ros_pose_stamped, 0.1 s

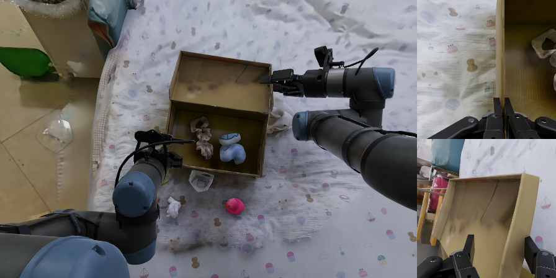R 703 -133 175, 28 86 -42, 19 -48 -86, 53. L 504 153 110, 67 -2 -74, -7 -100 -4, 5. Camera 118 9 921, 47 2 -88, 5 -100 0
right_pose: {position: {x: 0.7032, y: -0.1335, z: 0.1746}, orientation: {x: -0.843, y: -0.009, z: -0.172, w: 0.509}}
right_gripper: {position: 0.0534}
left_pose: {position: {x: 0.5037, y: 0.1533, z: 0.1098}, orientation: {x: -0.932, y: 0.040, z: -0.361, w: 0.004}}
left_gripper: {position: 0.0047}

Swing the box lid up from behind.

right_pose: {position: {x: 0.6995, y: -0.1328, z: 0.1913}, orientation: {x: -0.841, y: -0.056, z: -0.216, w: 0.493}}
right_gripper: {position: 0.0539}
left_pose: {position: {x: 0.5036, y: 0.1534, z: 0.1095}, orientation: {x: -0.932, y: 0.041, z: -0.360, w: 0.003}}
left_gripper: {position: 0.0000}
